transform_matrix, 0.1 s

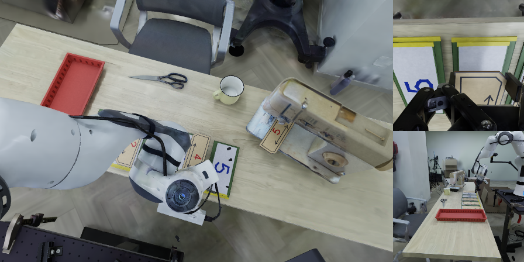R 435 -250 68, 27 -2 -96, 7 100 0, 68. Camera 302 -248 910, 34 1 -94, 21 -98 6
matrix: -0.959 0.070 0.273 0.435 0.067 0.998 -0.020 -0.250 -0.274 0.000 -0.962 0.068; gripper: 0.068

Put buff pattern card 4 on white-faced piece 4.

matrix: -0.959 0.062 0.275 0.436 0.060 0.998 -0.016 -0.243 -0.276 0.001 -0.961 0.069; gripper: 0.028
